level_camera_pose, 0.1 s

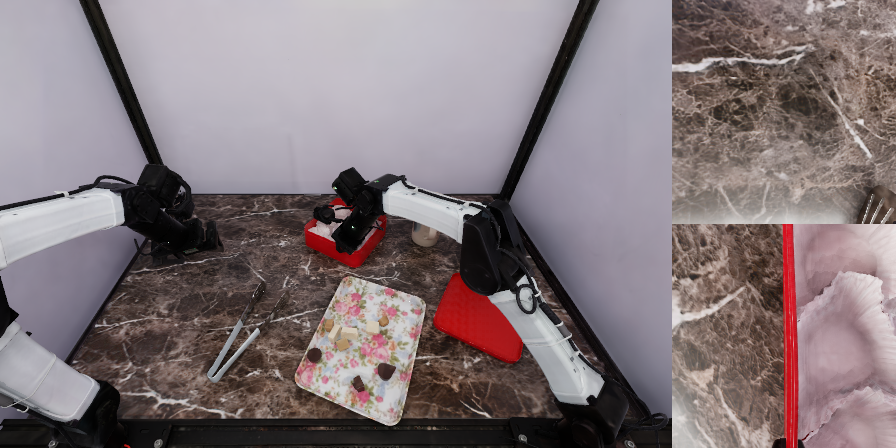R 14 605 606, -34 91 22, 55 0 84, 3. L -312 534 518, 19 90 39, 96 -26 13, 95. Camera 658, 0 65 76, 100 0 0
R504651401466591522555500584003 L422634380519590539596474513095

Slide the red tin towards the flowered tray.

R503651402465591523555500584000
